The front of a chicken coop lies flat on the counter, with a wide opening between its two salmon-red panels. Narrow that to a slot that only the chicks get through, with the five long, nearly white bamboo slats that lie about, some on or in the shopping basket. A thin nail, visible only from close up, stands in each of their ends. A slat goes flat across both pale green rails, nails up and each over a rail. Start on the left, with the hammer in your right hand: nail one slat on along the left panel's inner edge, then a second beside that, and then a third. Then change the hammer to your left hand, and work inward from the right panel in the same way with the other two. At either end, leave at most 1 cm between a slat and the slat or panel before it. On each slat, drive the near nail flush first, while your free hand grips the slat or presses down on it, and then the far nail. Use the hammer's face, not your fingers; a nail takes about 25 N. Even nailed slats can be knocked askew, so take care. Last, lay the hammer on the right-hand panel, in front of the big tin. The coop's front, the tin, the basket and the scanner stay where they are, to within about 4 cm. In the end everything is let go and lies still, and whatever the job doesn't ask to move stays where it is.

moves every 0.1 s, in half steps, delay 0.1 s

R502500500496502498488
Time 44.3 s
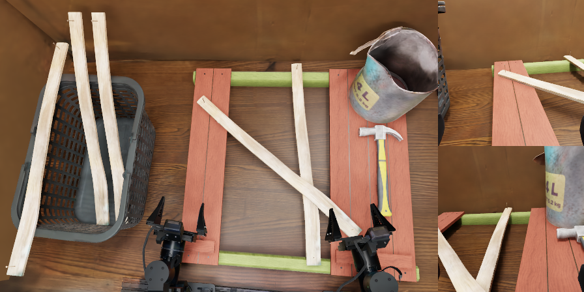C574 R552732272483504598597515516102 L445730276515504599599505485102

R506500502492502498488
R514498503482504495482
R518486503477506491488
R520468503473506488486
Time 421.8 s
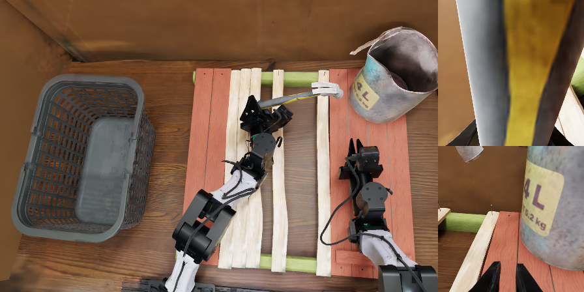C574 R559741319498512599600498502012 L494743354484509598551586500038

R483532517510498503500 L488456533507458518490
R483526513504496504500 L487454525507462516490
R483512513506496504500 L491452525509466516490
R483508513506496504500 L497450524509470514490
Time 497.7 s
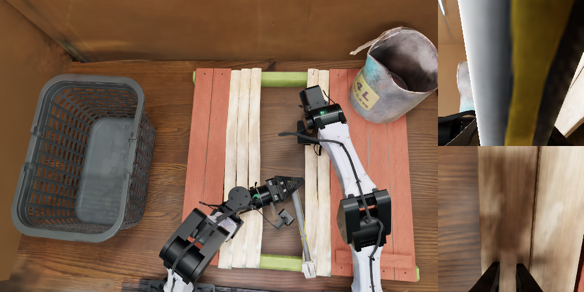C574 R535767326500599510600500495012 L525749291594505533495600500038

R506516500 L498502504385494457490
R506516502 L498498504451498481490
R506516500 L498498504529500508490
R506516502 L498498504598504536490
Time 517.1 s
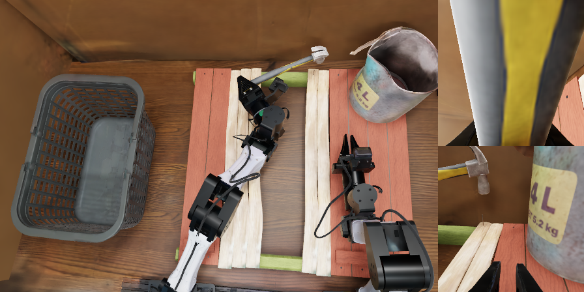C574 R557745322498503600600500502012 L483742367453503588503600498038

L496512500507500484490
L494520498538498424490
L494518498559496386490
L494510498525498448490
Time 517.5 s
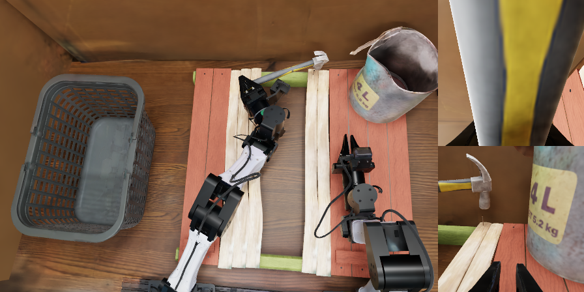C574 R557745322498503600600500502012 L484743367453503588521598507038

L494508496485500523490
L494510496449504591490
L494510496429504628490
L494512496465502560490
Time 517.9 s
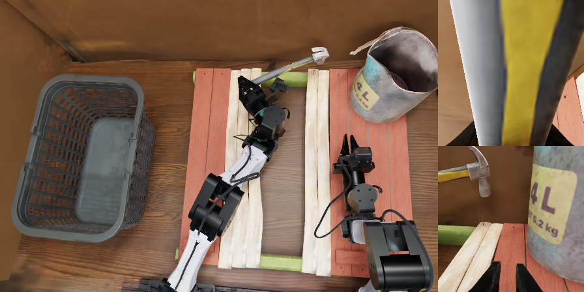C574 R557745322498503600600500502012 L484742367453503588503600498038

L494514496507500482490
L492520496536498424490
L492518496557496386490
L492512496525498448490
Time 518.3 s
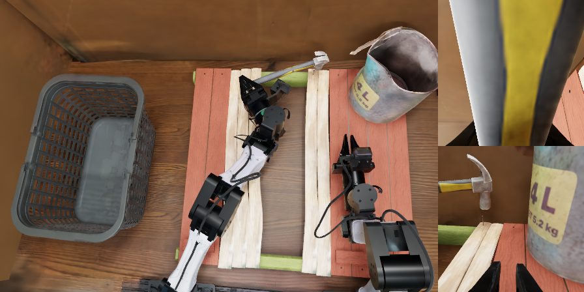C574 R557745322498503600600500502012 L484742367453503588521597508038

L492512496485500525490
L492514496447502591490
L492516496427504628490
L492516496463502560490
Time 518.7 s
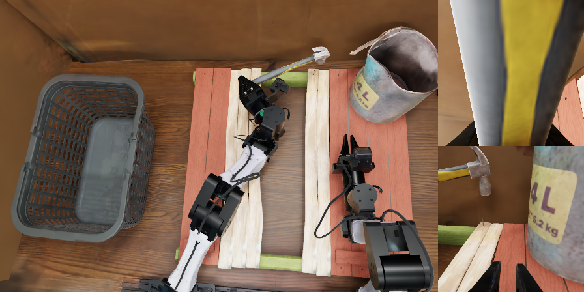C574 R557745322498503600600500502012 L484742367453502588503600499038

L492518496505500484490
L490522497536498424490
L490518497557496386490
L490516497525498448490
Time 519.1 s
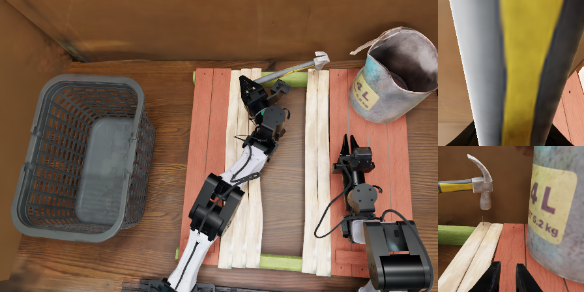C574 R557745322498503600600500502012 L484742367453503588521597508038

L490516497483500523490
L490518497447502591490
L490518497425502629490
L490520497462500562490
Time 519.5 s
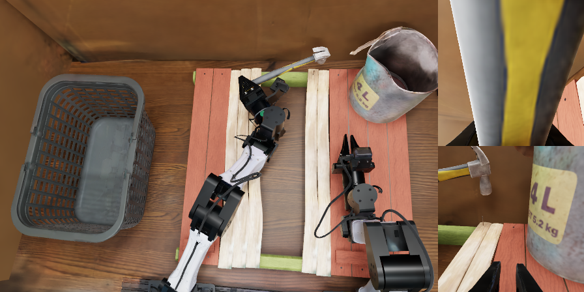C574 R557745322498503600600500502012 L484742367454502589504600499038

L490520497505498484490
L488520497514498465490
L488518497512498471490
L490516495505498486490
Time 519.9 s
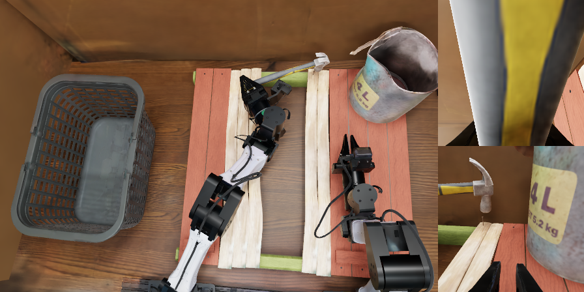C574 R557745322498503600600500502012 L485743367454503589508600501038

L490516495500498494490
L488516495
L488516497
L490516495
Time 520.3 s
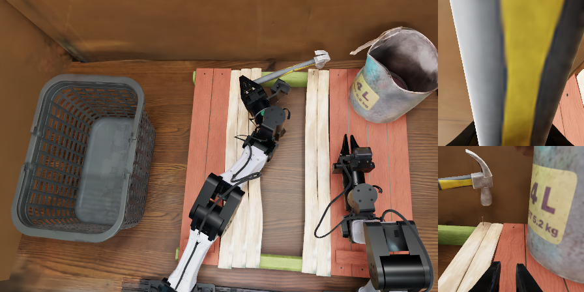C574 R557745322498503600600500502012 L485743367454503589511599503038

L494514494
L496508496
hold
hold
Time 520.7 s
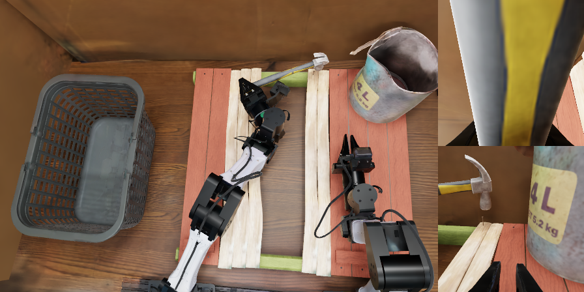C574 R557745322498503600600500502012 L484745367453504588511599501038

hold
L494498504505500490490
L490498507513500477490
L490498507531498446490
L490496507545498419490
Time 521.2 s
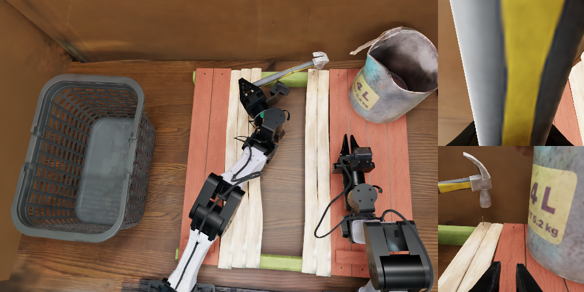C574 R557745322498503600600500502012 L484745366453504588519598505038

L492496506516500473490
L492496506480502537490
L494498506448504595490
L496500506429506628490
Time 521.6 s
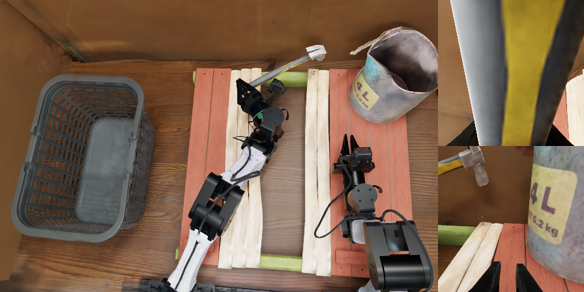C574 R557745322498503600600500502012 L483745367453504588520598507038

L498500506467504560490
L498500506509502481490
L496508504538498426490
L496502504560498390490
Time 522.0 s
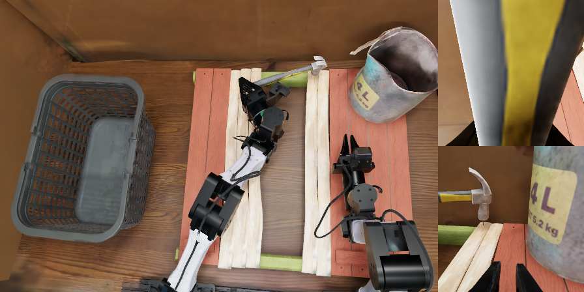C574 R557745322498503600600500502012 L483746367453505588508600498038

L496494506531498448490
L496494506491502523490
L496498506453504589490
L496500504431506624490
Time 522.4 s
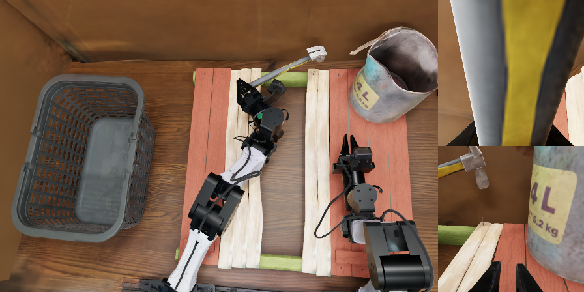C574 R557745322498503600600500502012 L483745367453504588519598506038

L496500504469504558490
L496500504511500479490
L496508504538498426490
L496504504560496388490
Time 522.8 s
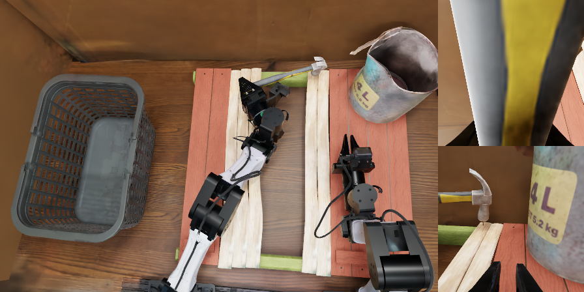C574 R557745322498503600600500502012 L483746367454505588508600498038

L496496506531498448490
L496496506491502523490
L496498504453504589490
L496502504431504626490
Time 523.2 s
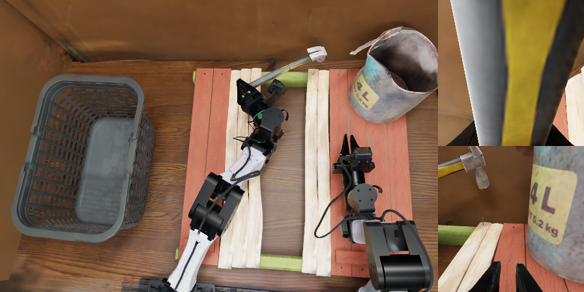C574 R557745322498503600600500502012 L483745367453504588519598506038

L496504504467502558490
L496504504511500481490
L494510504540496426490
L494508504560496388490
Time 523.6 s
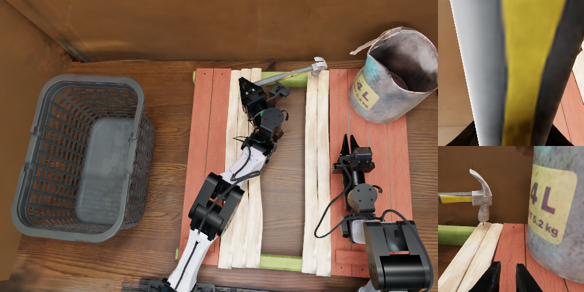C574 R557745322498503600600500502012 L483746367454504589508600500038

L496504504527498448490
L494504504487500523490
L494504504451502589490
L496504504431504626490
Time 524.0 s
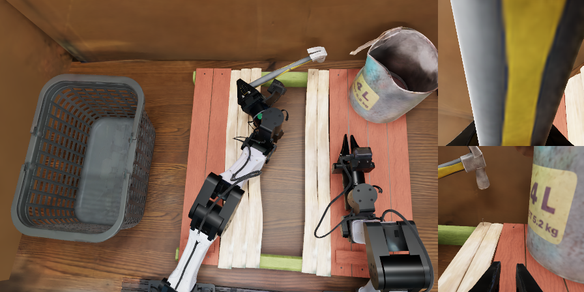C574 R557745322498503600600500502012 L483746367454504589520598506038

L496504504469502558490
L496506504511498481490
L494512504540496424490
L494508504559496386490
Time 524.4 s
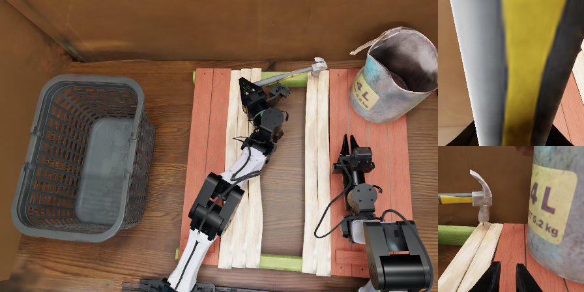C574 R557745322498503600600500502012 L483746367454504589508600499038

L494504504529498448490
L494502504489500523490
L494504504451502591490
L496508504431504626490
